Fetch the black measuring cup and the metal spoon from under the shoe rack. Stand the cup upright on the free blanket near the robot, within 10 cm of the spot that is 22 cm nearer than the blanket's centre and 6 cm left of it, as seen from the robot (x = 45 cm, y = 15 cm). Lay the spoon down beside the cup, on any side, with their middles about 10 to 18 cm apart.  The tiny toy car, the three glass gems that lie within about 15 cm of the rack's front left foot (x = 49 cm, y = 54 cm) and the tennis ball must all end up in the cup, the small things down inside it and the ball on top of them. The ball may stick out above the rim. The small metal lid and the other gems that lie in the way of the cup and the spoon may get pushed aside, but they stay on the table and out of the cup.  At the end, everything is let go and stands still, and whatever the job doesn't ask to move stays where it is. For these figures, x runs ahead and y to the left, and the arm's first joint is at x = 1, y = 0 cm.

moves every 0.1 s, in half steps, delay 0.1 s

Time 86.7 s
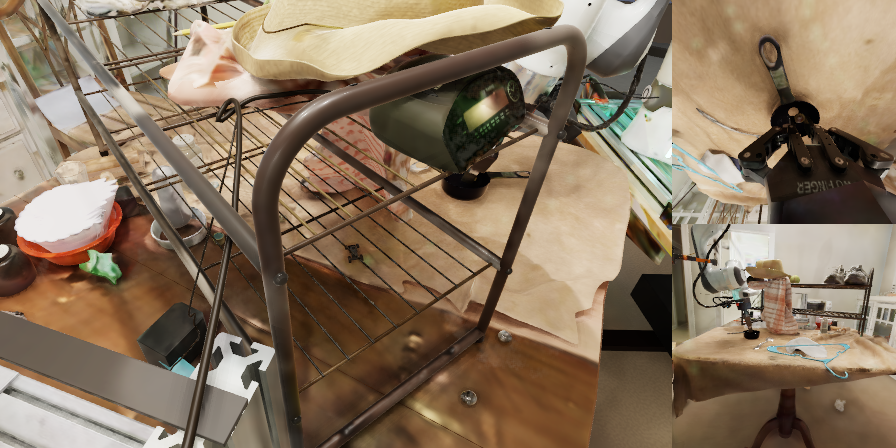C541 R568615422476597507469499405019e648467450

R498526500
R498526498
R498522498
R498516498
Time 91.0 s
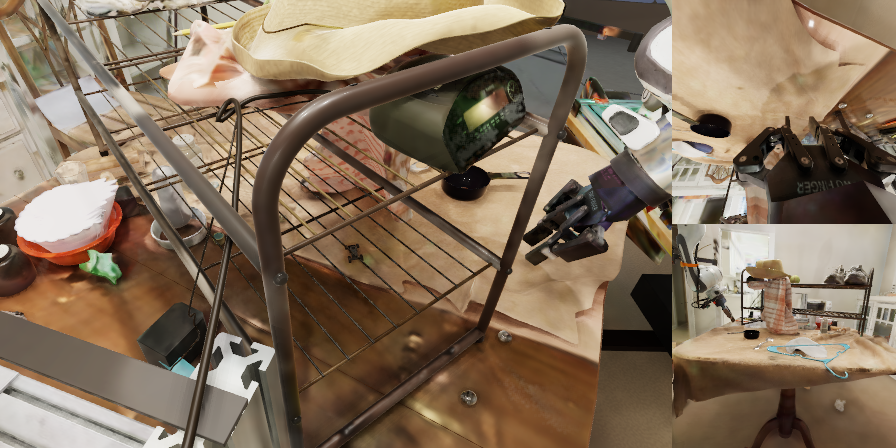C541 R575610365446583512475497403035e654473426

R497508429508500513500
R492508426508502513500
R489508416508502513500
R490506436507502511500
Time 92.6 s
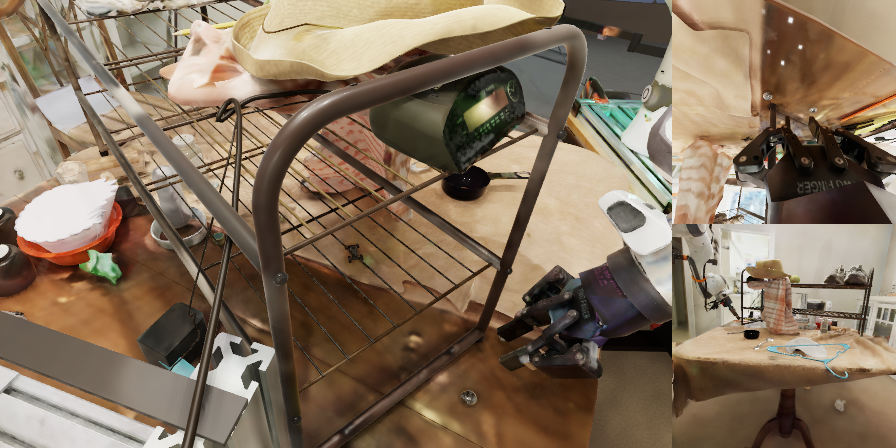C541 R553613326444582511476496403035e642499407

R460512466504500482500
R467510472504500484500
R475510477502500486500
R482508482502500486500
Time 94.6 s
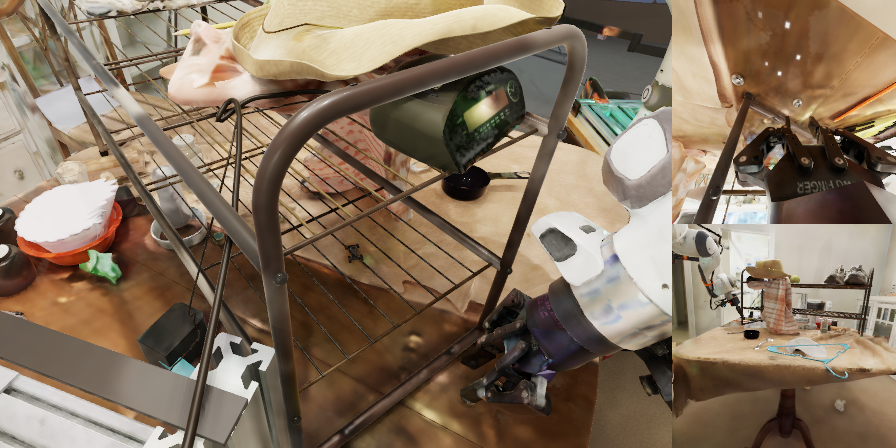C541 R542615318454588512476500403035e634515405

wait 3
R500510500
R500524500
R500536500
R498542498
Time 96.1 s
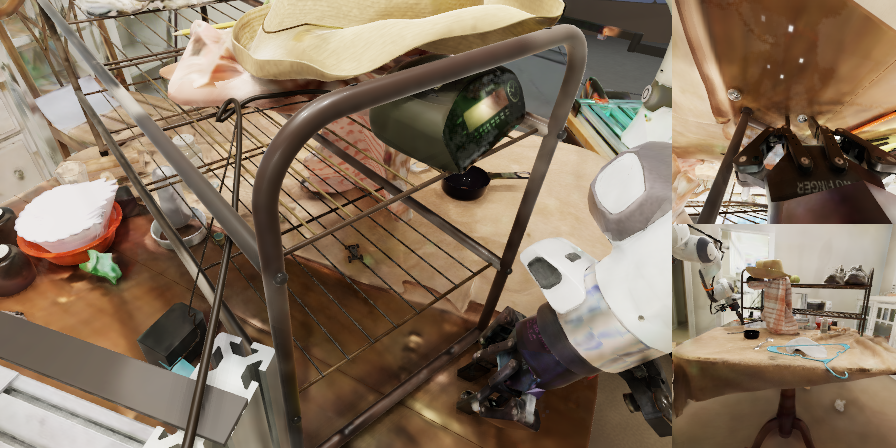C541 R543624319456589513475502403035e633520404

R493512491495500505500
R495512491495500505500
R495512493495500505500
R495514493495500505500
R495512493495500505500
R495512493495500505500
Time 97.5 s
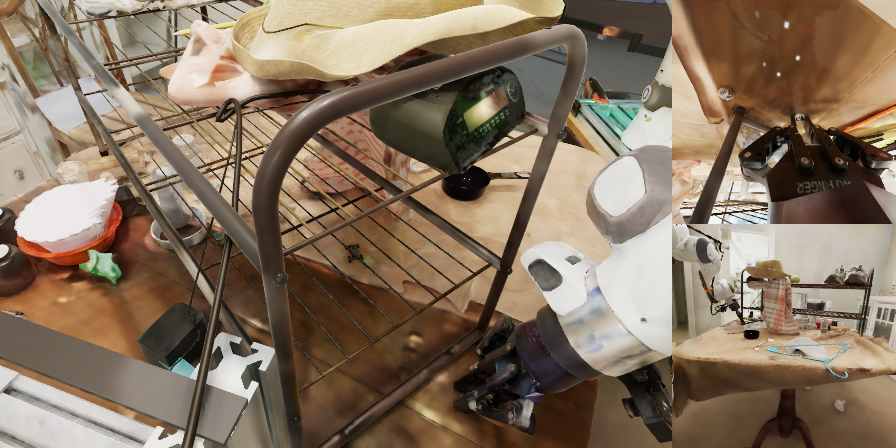C541 R542624318454588511476499403017e633521403

R503494504500500498482
R505478505500500498482
R519466513500500498482
R532454520
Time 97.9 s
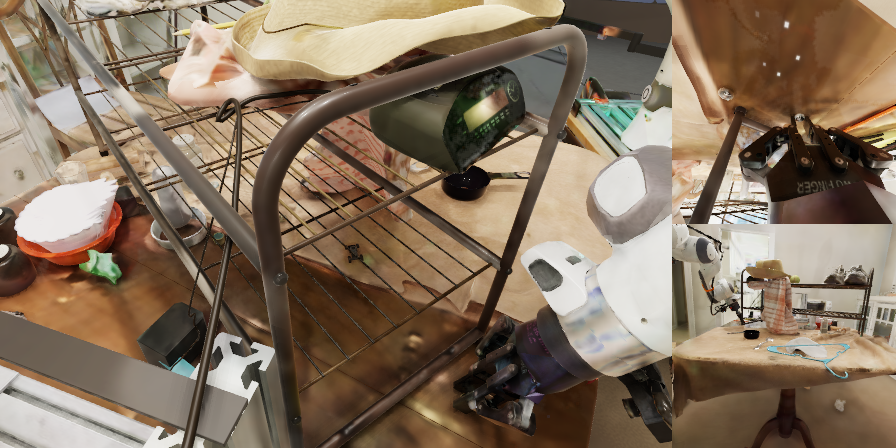C541 R542624318453588511476499403017e633521403

R537452523
R537450525
R533450525
R531454524
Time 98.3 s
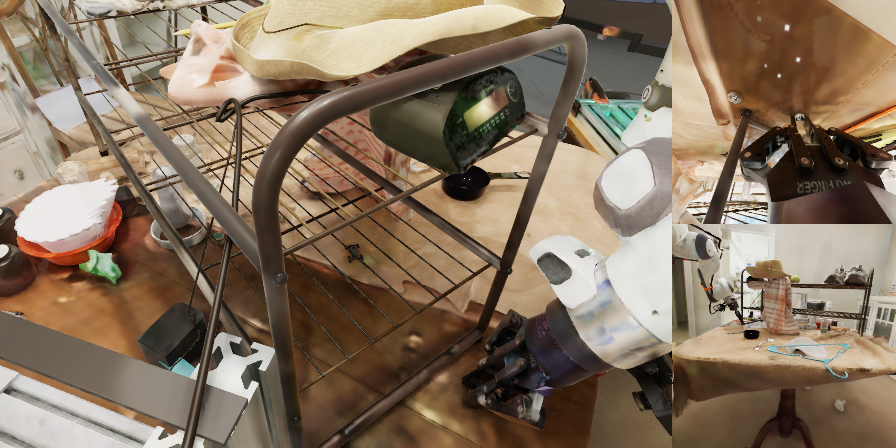C541 R545623319454588511476499403017e634517404

R529456524
R522458519
R516460516
R510462513
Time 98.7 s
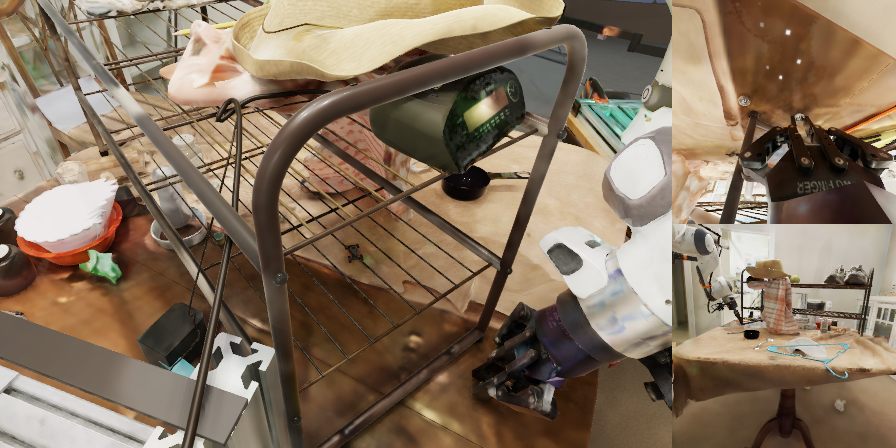C541 R548622320455589511475500403017e635513404

R507464511
R507464511
R505464511
R505466509
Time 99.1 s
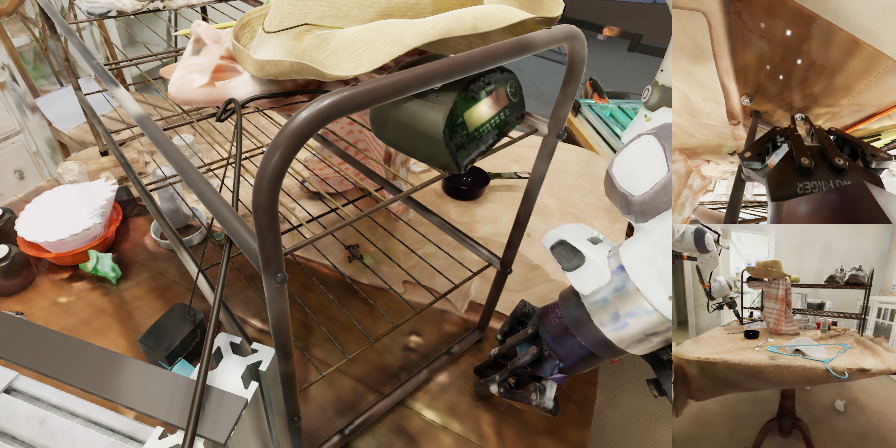C541 R548621321455589511475500403017e635511405

R505474509
R505486507
R503498504
R502506502
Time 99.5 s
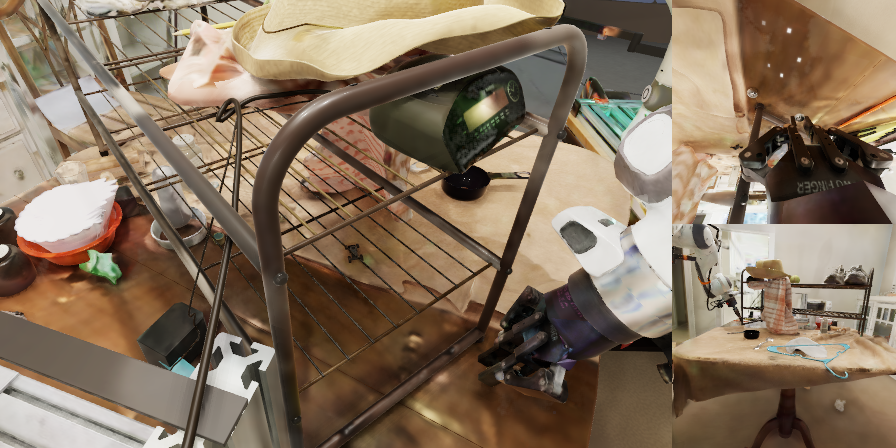C541 R549616322454588511476500403017e636507406

R498508498
R497506496
R495504493
R495502493
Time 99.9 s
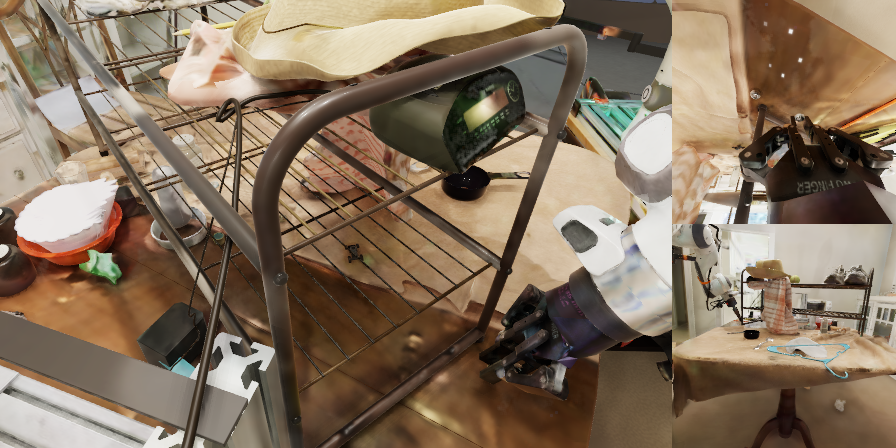C541 R549617323454588511476500403017e636507406

R495502493
R497504494
R497504494
R497504494
R497504496
R497502496
R497502496
R496502497
hold
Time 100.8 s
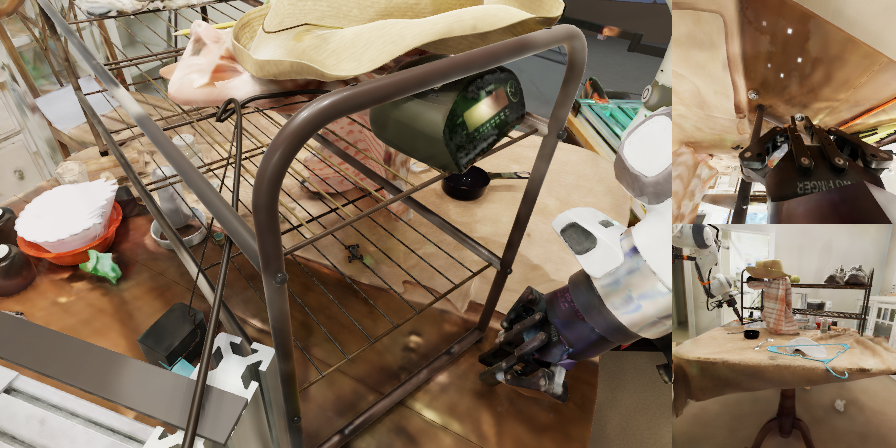C541 R549617322454588511476500403017e636508406

hold
hold
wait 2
R526498514503498506490
R551496525504494513490
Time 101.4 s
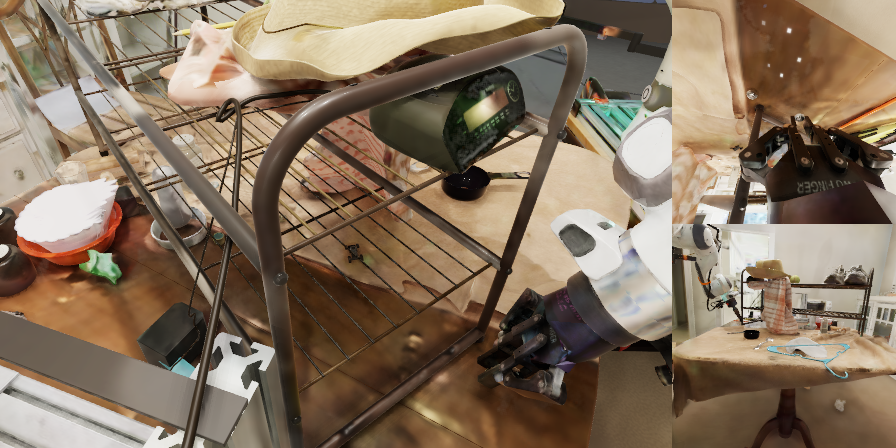C541 R549617322454588511476500403017e637508406

R575494544504494517490
R592488567504494515490
R591480578504496513490
R575472601501498506490
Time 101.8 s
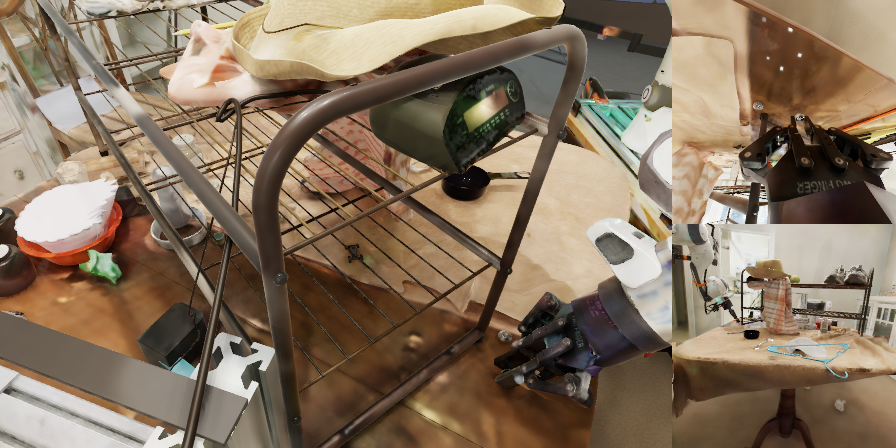C541 R556619323446583511480499402017e641503405

R562468615
R552470624499500496490
R544470629499502490490
R539472630498504488490
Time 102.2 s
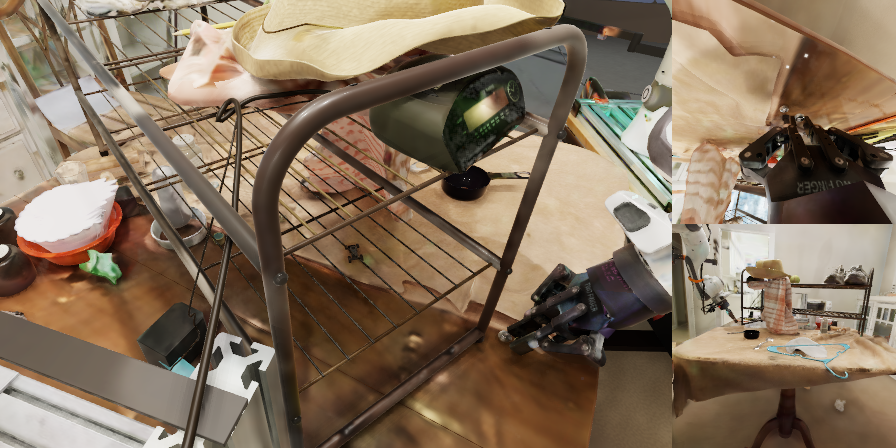C541 R561617335443582511480500402017e646493408

R538472628496504485490
R534474627496504485490
R534474627496502483490
R534474624496502483490
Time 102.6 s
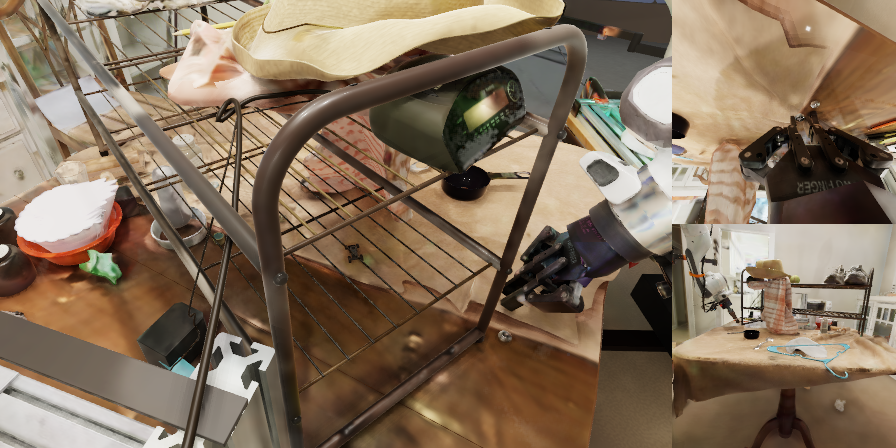C541 R563615350448585512477499403017e647484416

R534474624496500483490
R534474622496500483490
R535474620496500483490
R535476620496500481490
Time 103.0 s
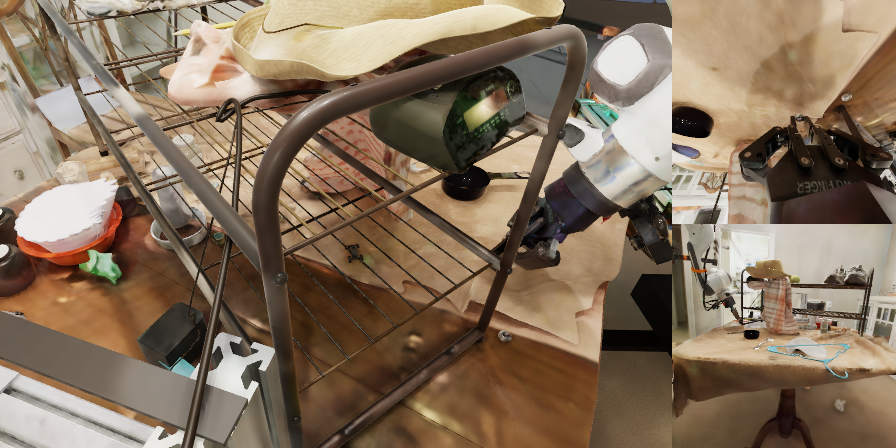C541 R563613366453588511475499403017e647478424

R537476618496500481490
R537476616496500481490
R537476614494500483490
R539476614494500483490
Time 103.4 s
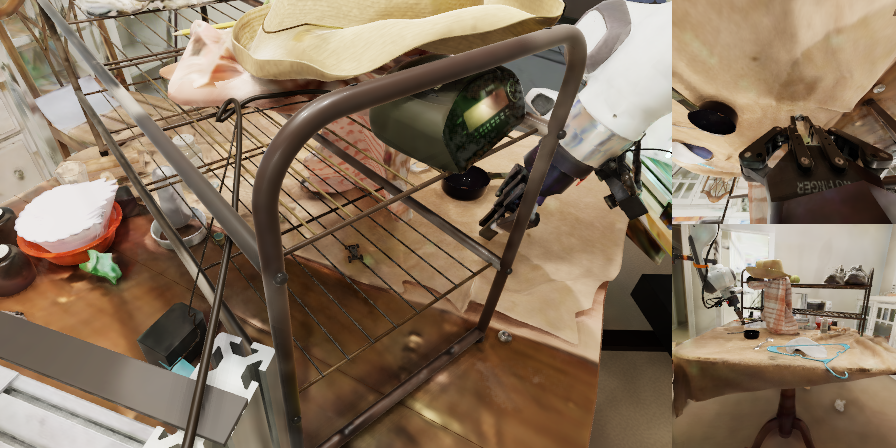C541 R563611381459591511473499404017e648473433

R539476614494500483490
R539476614494500483490
R538476612494500483490
R538476610494502483490
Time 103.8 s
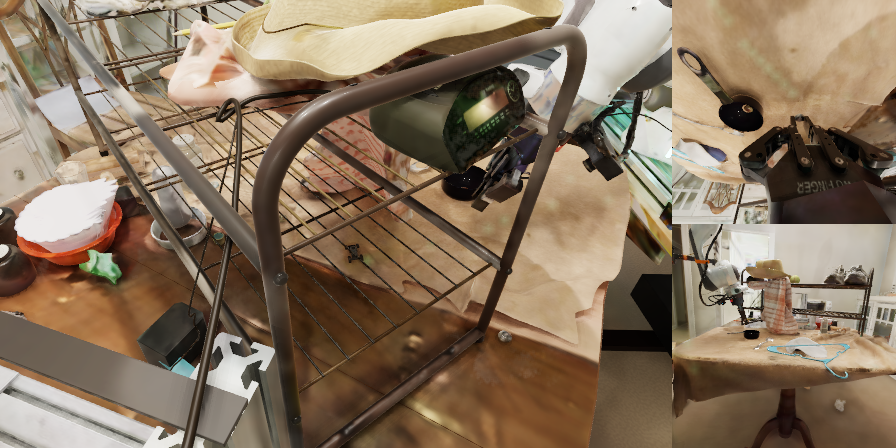C541 R564609396465593510471500404017e649468441

R538478608494502483490
R538478606494500485490
R539480602494500485490
R536500594496498487490
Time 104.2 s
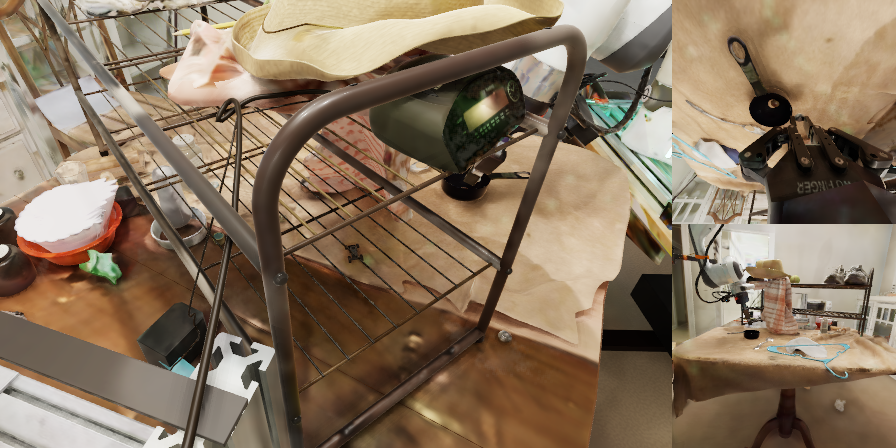C541 R564607412472596510468500405017e652465448

R534518579495498489490
R533524557495498491490
R530534534495498493490
R524540517497498494490
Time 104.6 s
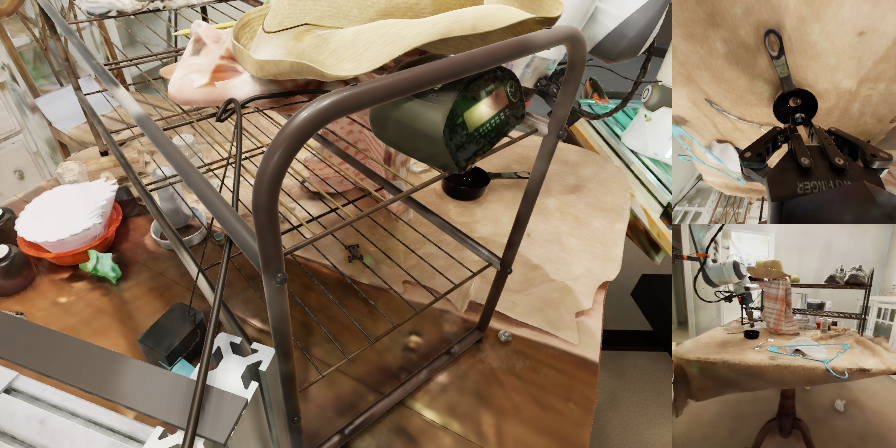C541 R566609423476597509467500405017e652464452

R521544509497498496490
R517540506
R515534506
R511528506
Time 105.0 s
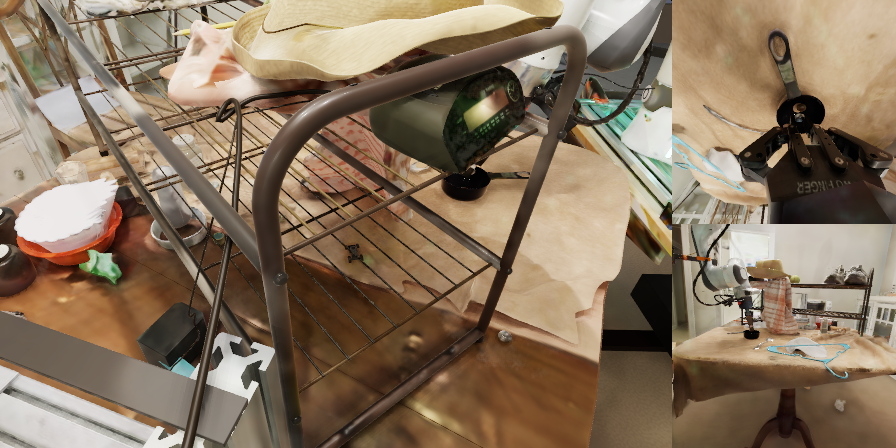C541 R567614424478597507467500405017e649466452

R510524503
R508524503
R508524501
R508522499
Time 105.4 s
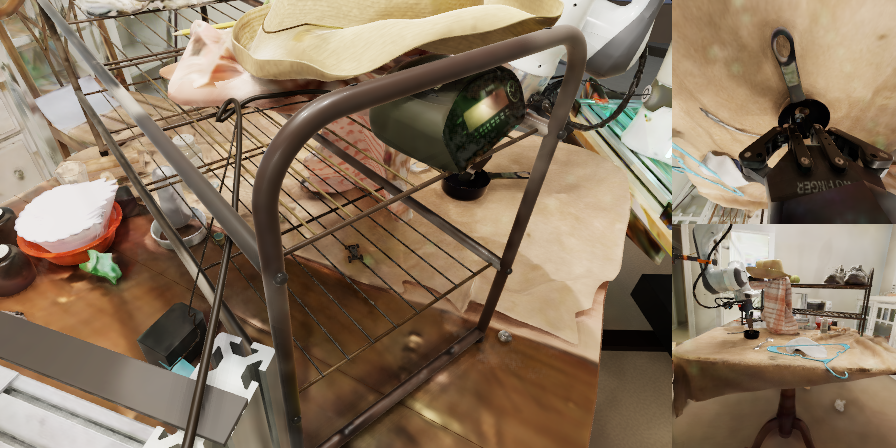C541 R567617425478597507468500405017e647467451

R508518499
R508512499
R508508499500500500514
R508504499500500500511
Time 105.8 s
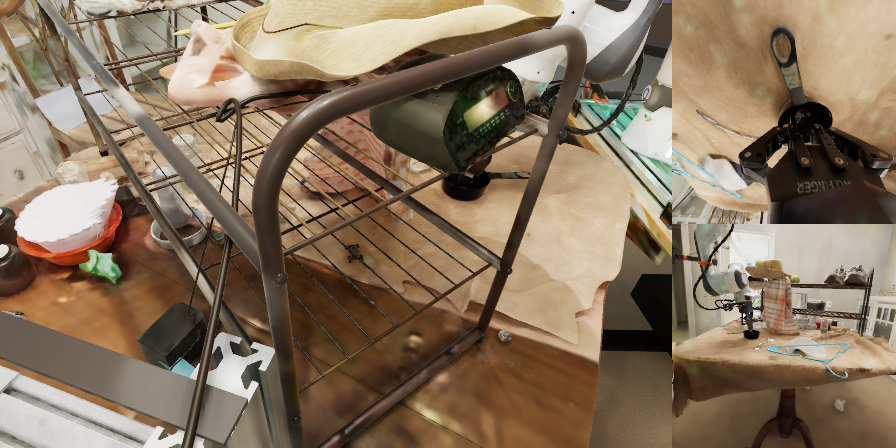C541 R567619425478597507469500405017e645468450

R508504499500500500511
R508502501
R508502501
R506502501
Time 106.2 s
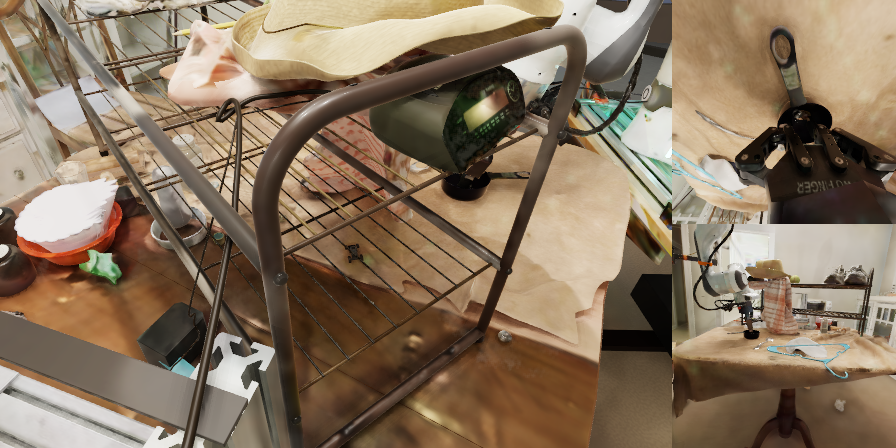C541 R567619425478597507469500405029e645468449

R506502501
R506500501
R506500501
R504498501
hold
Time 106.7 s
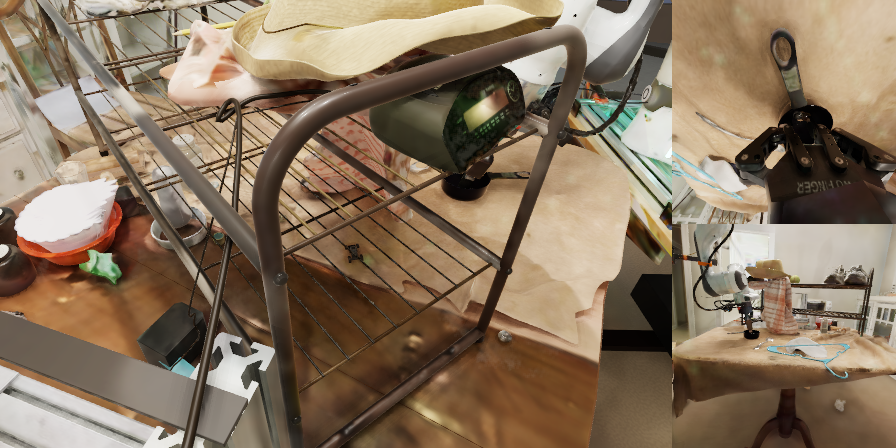C541 R568620425478597507469500405029e645468449

hold
hold
hold
hold
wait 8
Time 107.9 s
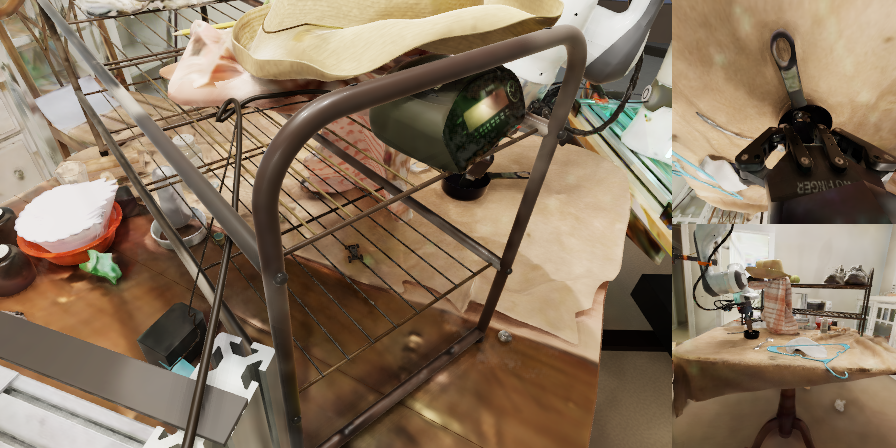C541 R568619425478597507469500405029e646468450

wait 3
R502474500
R504448501
R507424477502500502500
R512412455503498504500
R517434432505496507500
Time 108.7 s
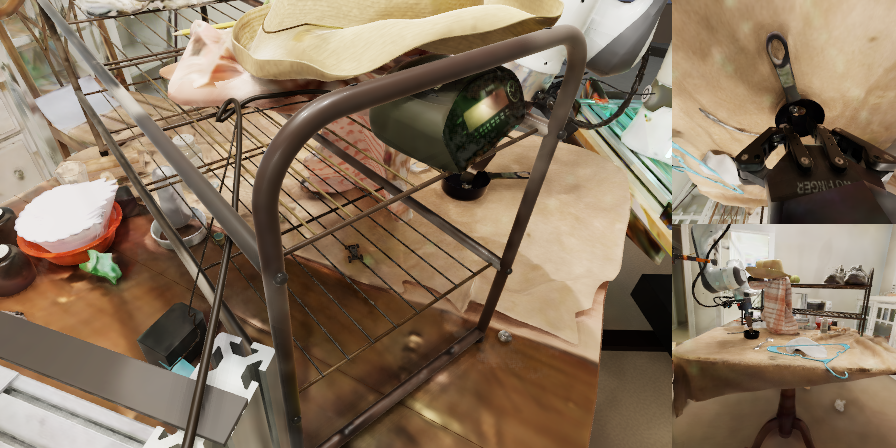C541 R567613423476597506468498405029e649466451

R519464418505498507500
R520492410507500507500
R510508437507500505500
R498512435507502507506
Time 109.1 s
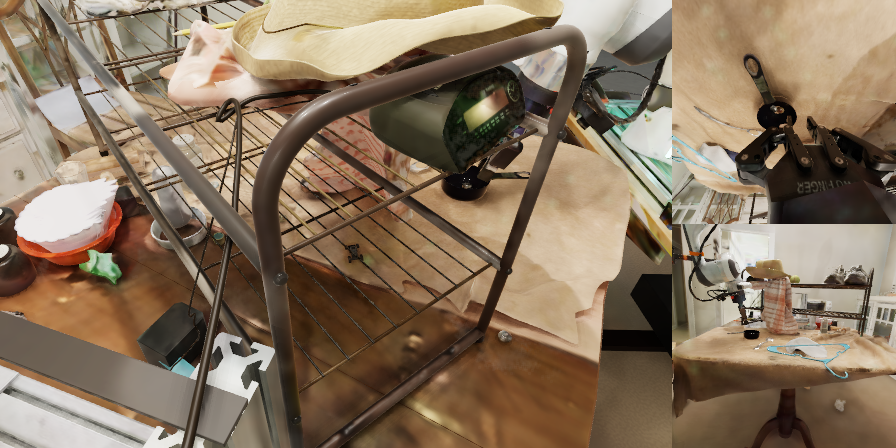C541 R571606410472596506471497404029e656463451

R489516430509502509506
R487520416509500511500
R485520431509500509500
R483522427509500509500
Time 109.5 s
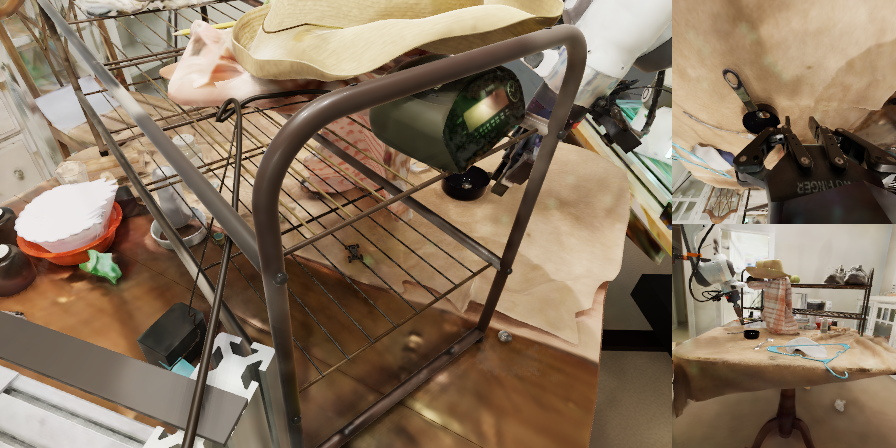C541 R573606400467594507472497404035e656464447

R482522423509502509500
R481522411509500511500
R483522429507500509500
R484524423509500511500
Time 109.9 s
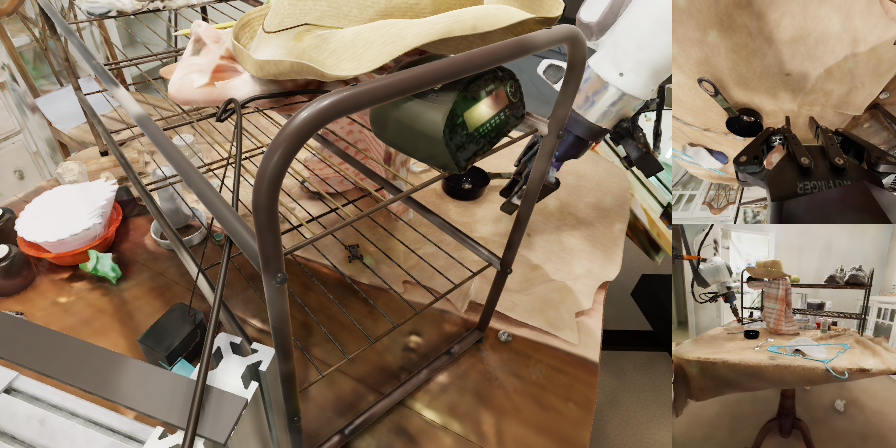C541 R574607389463593508473497404035e655466441

R484524419509500511500
R484522407508500513500
R484522423507502511500
R484522419507502511506
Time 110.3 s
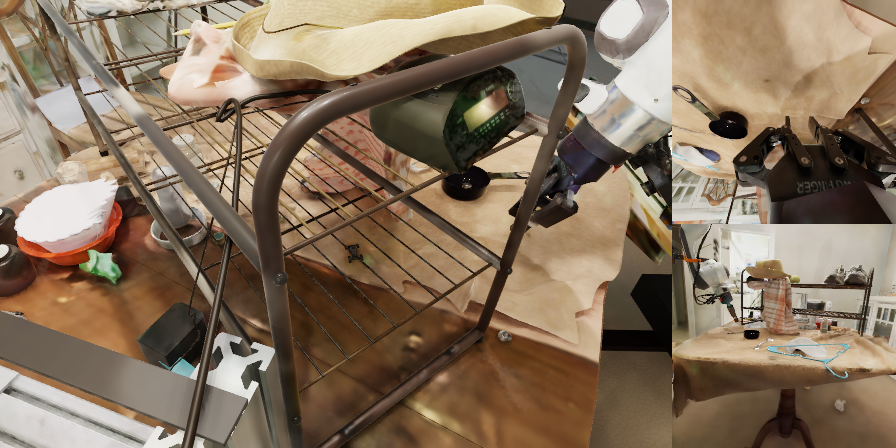C541 R574608378459591509474498404035e654469435

R485524415508500513506
R486524405508500513505
R486524422507500511500
R487526418507500511500
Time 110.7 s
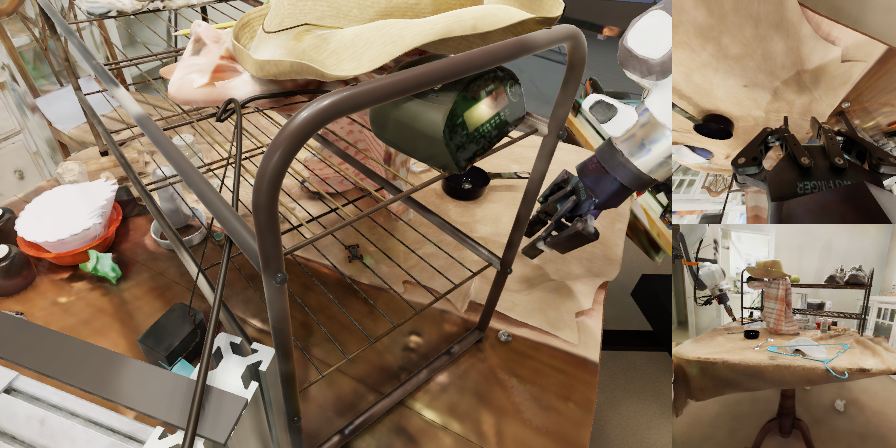C541 R575609367454588510474498403041e654472429

R485526413506500513500
R486526403508500515500
R488524422507500511500
R485526415507500511500
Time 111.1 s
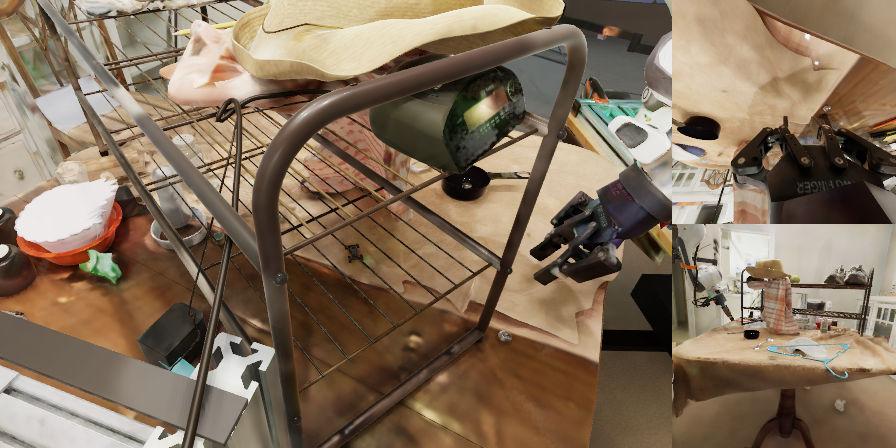C541 R575610356450586511475498403041e653476422

R479526413507500511500
R476528404507500511500
R460530418504502503505
R448532439503502496505
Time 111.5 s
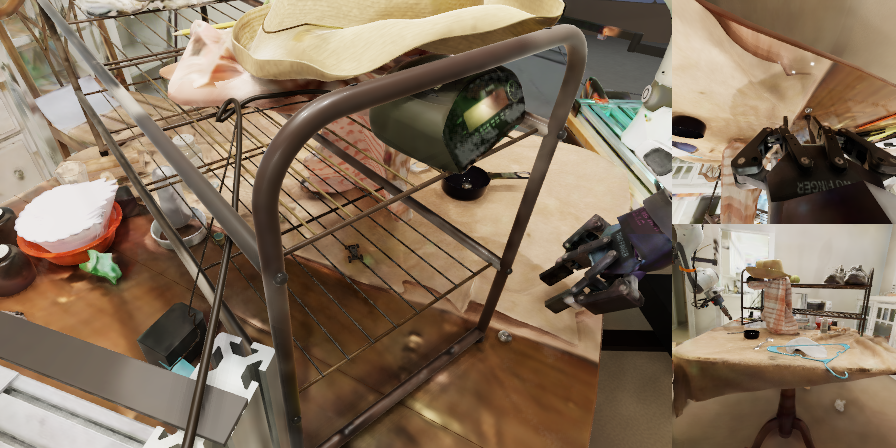C541 R574611344446583512477498403042e653481416

R438532462501502490500
R439530476502500488500
R456528484503500490500
R465526487501500490500
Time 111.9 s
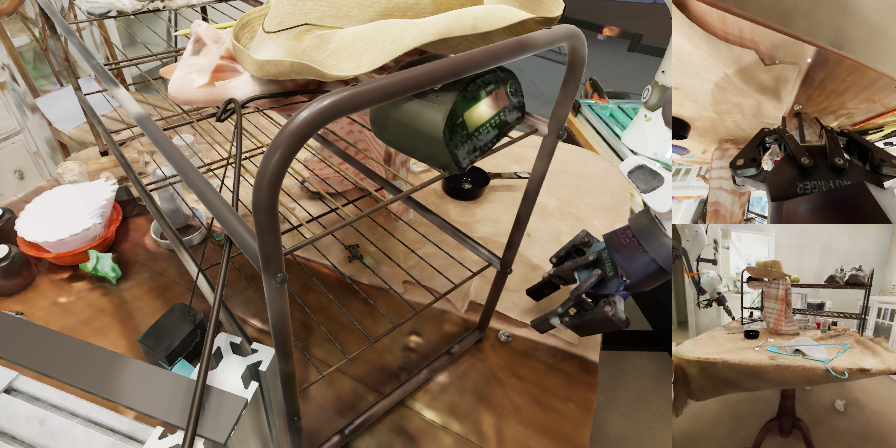C541 R567612340447584512475498403046e649486413

R477526489502498488500
R479524489502498488500
R479522491502498488500
R479522493502498488500
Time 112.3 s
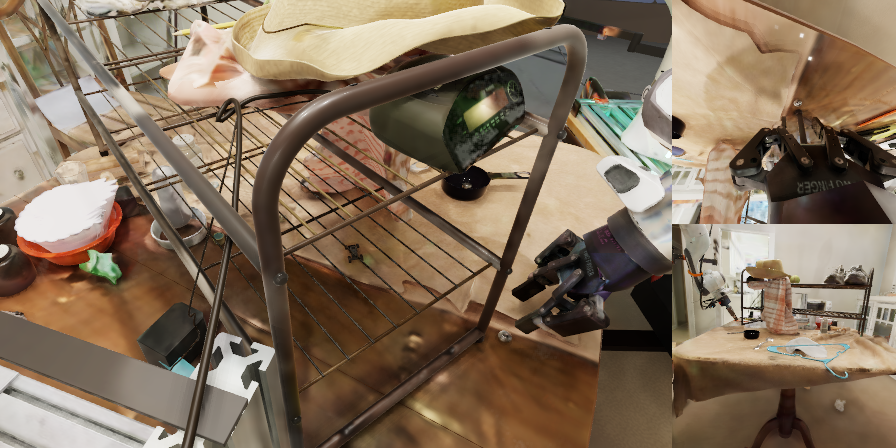C541 R563612340449585512475498403046e646487413

R479524493502498488500
R481524493499498490500
R487524490501498490500
R492524487501498492500
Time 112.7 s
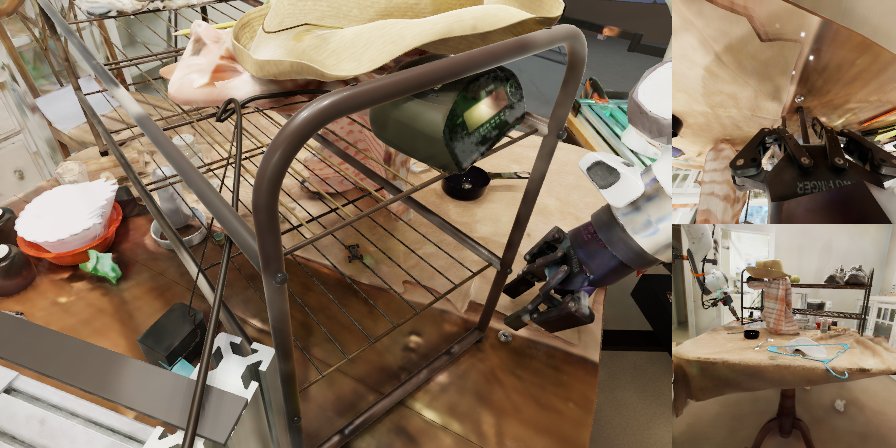C541 R560612341452587512474499403046e645488414

R496524485501496492500
R498524486501496494500
R498524486501498494500
R498522488501498494500
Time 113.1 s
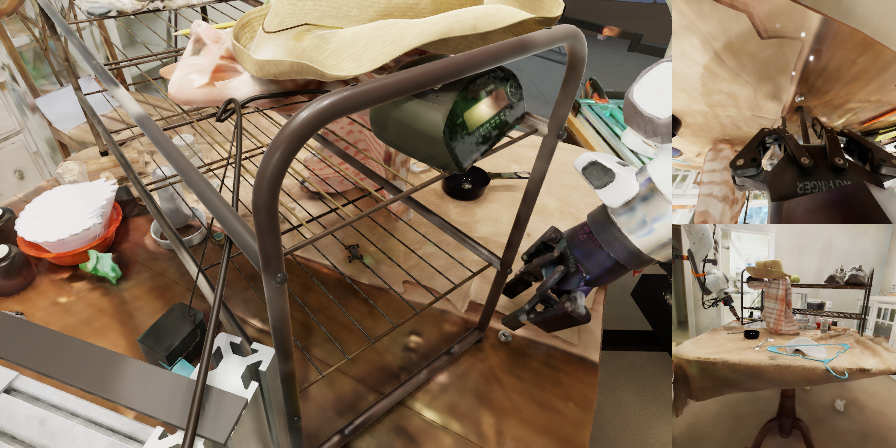C541 R560612341452587512475499403046e644488414

R497520490
R495514493
R497508496
hold
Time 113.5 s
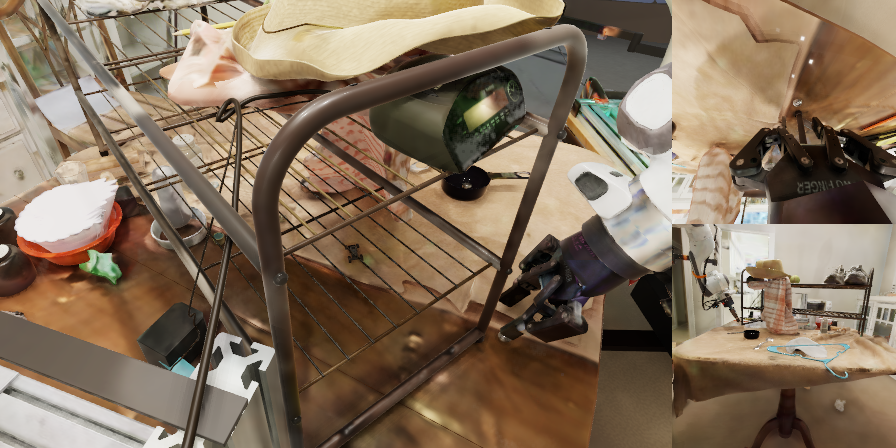C541 R559615340454588511475500403046e642490413

hold
R504496503
R503496504
R503496504
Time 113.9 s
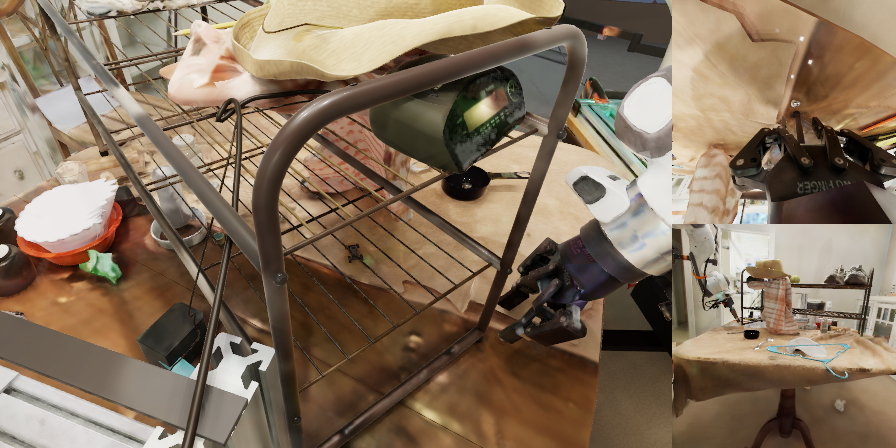C541 R559616339454588511476500403046e642491413

R503496504
R503496504
R501496504
R501496504
R502496502
R502496502
R502496502
R502496502
R502496502
R504498503
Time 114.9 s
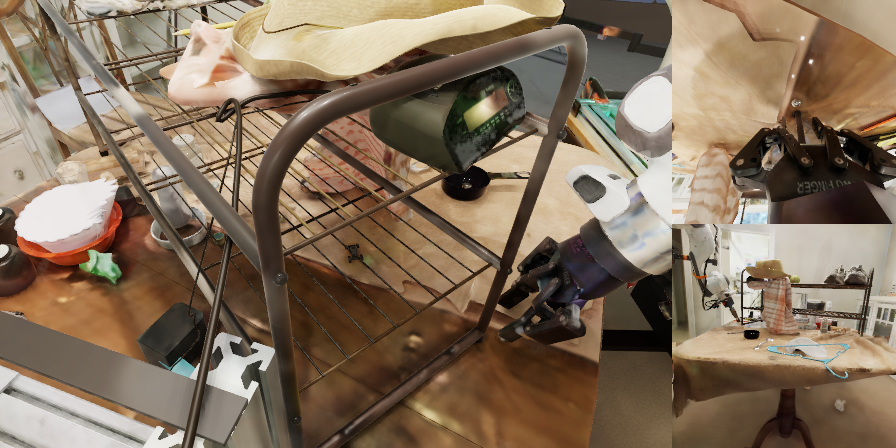C541 R559615339454588512475500403046e642491413

R504500503
R504500503
R504500503
R501500504
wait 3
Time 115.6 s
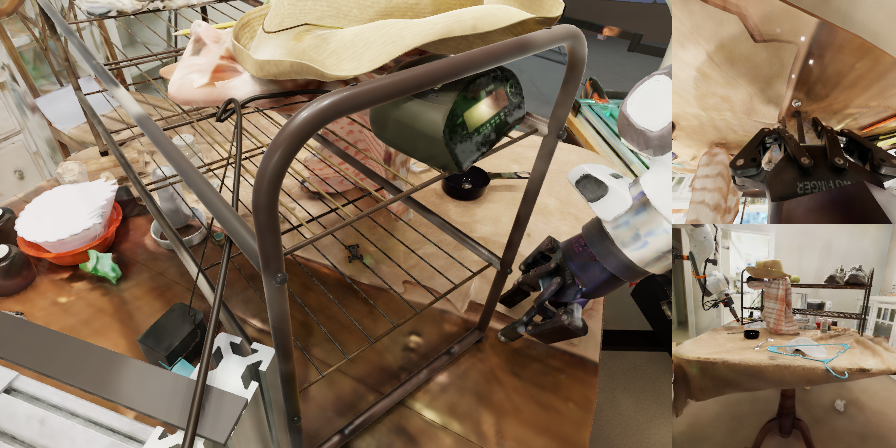C541 R559615340454588512476500403046e642491413

hold
hold
R498512500500500500493
R500524500500500500493
R500536498498500500495
